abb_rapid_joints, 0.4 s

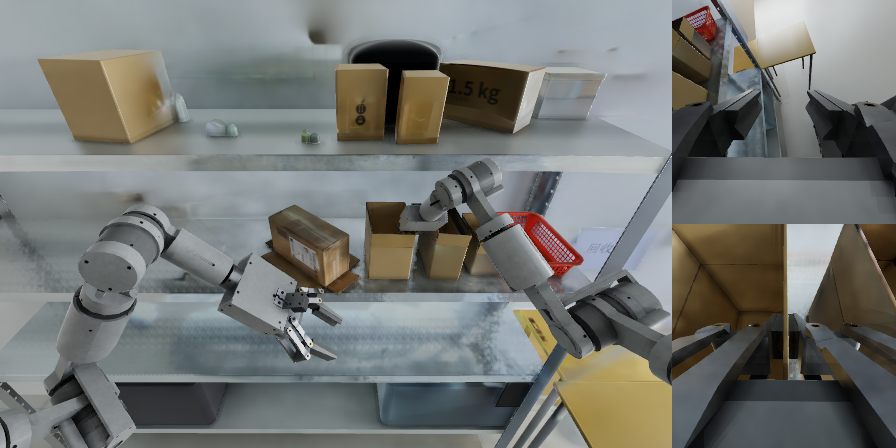R joints 157 -82 -103 -63 6 86 27, 856 -207 119, 68 -1 -74, 0 -100 0, 3. L joints 40 94 -63 -112 -50 101 20, 460 10 172, 4 -70 -71, -97 15 -21, 50. Torso joints 323. Base. Camera 100 1 652, 83 0 -55, 0 -100 0
T_ROB_R: MoveAbsJ [156.9,-81.5,-102.6,-62.5,6.4,85.7,26.6], vmax, fine, tool0;
T_ROB_R: g_MoveTo 2.5;
T_ROB_L: MoveAbsJ [39.6,93.9,-63.2,-112.2,-49.9,100.6,20.3], vmax, fine, tool0;
T_ROB_L: g_MoveTo 50.5;
Set_torso [323.0];
Set_base [0.0,0.0,0.0];

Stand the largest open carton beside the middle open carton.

T_ROB_R: MoveAbsJ [156.9,-81.6,-102.5,-62.5,6.2,85.6,26.6], vmax, fine, tool0;
T_ROB_R: g_MoveTo 33.6;
T_ROB_L: g_MoveTo 51.8;
